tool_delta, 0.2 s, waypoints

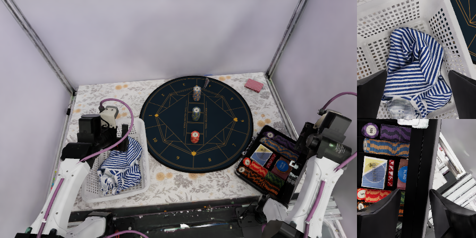R 444 701 320, 39 76 52, 85 -8 -52, 42. L -265 745 384, 16 71 69, 98 -3 -19, 88. Camera 930, -2 84 54, 100 2 0

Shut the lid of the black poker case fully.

R493475513479497500527 L500500500500500500501
